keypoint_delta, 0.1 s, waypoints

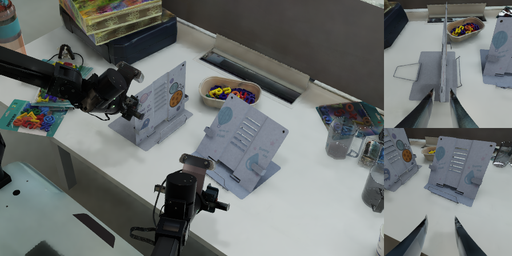R 26 930 768, 29 43 85, 94 0 -33, 39. L -144 894 1010, 49 60 63, 77 4 -64, 24. Camera 1054, 0 70 72, 100 -1 0

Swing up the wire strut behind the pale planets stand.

R500501500494499502503500499 L500500500503498499495497504
